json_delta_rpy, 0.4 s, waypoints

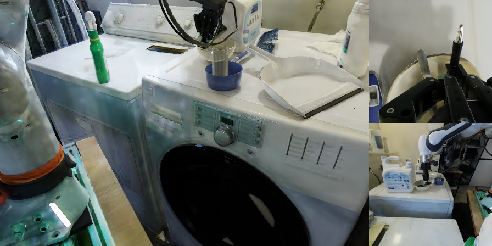R 575 234 63, -19 20 -96, -21 95 24, 10. Camera 90 -493 349, 38 73 -57, 86 -51 -8

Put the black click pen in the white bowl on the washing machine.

{"arm": {"position": {"x": -0.2, "y": -0.6, "z": 1.0}, "rotation": {"roll": -0.3, "pitch": 0.2, "yaw": -0.1}, "grip": 0.03}}
